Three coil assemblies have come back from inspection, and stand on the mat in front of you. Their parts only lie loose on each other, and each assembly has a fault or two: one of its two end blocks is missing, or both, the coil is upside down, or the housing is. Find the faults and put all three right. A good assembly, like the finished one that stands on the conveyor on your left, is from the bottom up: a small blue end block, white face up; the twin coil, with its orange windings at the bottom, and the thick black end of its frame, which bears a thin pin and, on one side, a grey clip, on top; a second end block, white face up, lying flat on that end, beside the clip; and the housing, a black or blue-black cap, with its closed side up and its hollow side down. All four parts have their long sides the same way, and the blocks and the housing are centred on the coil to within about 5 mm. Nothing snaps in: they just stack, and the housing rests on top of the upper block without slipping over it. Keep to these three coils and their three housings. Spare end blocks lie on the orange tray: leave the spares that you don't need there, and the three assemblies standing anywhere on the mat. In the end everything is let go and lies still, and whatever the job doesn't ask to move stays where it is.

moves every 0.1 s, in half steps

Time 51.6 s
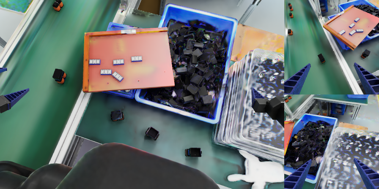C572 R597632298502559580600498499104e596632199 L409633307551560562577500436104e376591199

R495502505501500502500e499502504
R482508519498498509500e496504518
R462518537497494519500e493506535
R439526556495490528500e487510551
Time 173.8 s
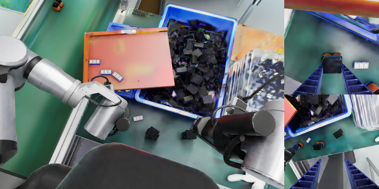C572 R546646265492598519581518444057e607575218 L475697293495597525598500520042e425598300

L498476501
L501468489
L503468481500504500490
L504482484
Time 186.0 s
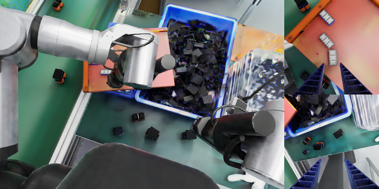C572 R546646265492598519581518444057e607575218 L480663322467590529566500575038e441575299

L490526515498490501500
L491520513498492501500
L493518506
L497518503
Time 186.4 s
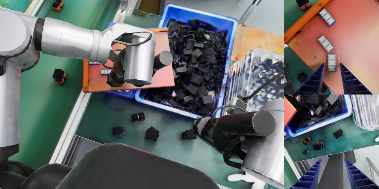C572 R546646265492598519581518444057e607575218 L479667323466590527563500578038e442577300

L498512501501500502469
L498504501501500502469
L498502501500500500482
L497502503500500500492
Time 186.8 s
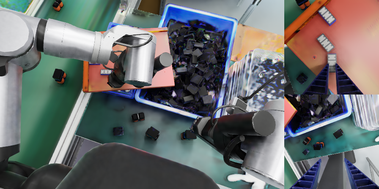C572 R546646265492598519581518444057e607575218 L479668323466590527563500578016e442578300

L499500502500500500492
L498500501501500502492
L499484498501506502490
L503466495500514500490
L509464487500526500490
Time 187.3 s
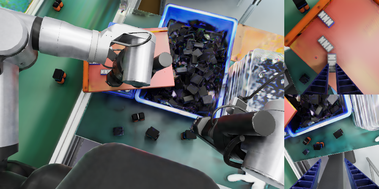C572 R546646265492598519581518444057e607575218 L479664323467590530568501573017e440576299

L514474482500536500490
L513480480500540500490
L515480479501540498490
L515480479501540498490
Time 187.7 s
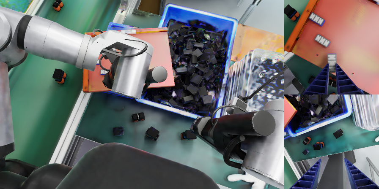C572 R546646265492598519581518444057e607575218 L482660319477590538586500552017e437572298

L515482479499540498490
L516482481500540500490
L515480479500540500490
L515480479499540498490
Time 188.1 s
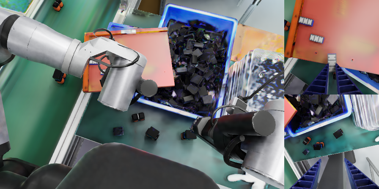C572 R546646265492598519581518444057e607575218 L484657315488590542597501525017e432569297

L515480479499540498490
L515482479500538500490
L515482479502538499490
L516480481501540498490
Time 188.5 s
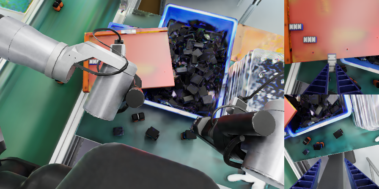C572 R546646265492598519581518444057e607575218 L487653311500590544600501497017e427566296

L515480479499540498490
L515480479499540498490
L515482479499540498490
L513482480500538500490
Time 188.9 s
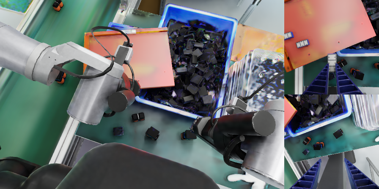C572 R546646265492598519581518444057e607575218 L489650307513590541595501468017e421565294

L513480480502538499490
L515480477501538498490
L513482478499538498490
L513482478500538500490
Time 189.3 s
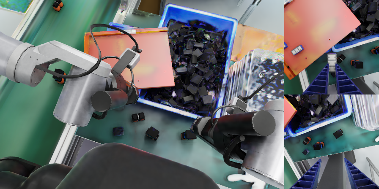C572 R546646265492598519581518444057e607575218 L492646303524590536582501443016e415563292

L513480480500538500490
L515480479499540498490
L516480481499538498490
L513482478499538498490
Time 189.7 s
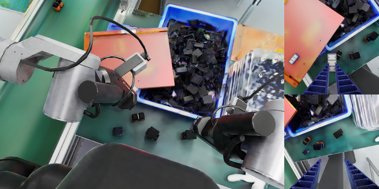C572 R546646265492598519581518444057e607575218 L494643299533590529565501424016e410563289

L513482480499538498490
L512480482499536498490
L514480482499536498490
L513482486499530498490
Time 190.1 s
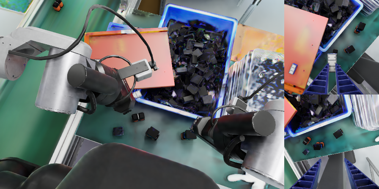C572 R546646265492598519581518444057e607575218 L497640294540590517538500408016e407563288

L511486489500526500490
L509486489500524500490
L509486487499524498490
L507490494499514498490
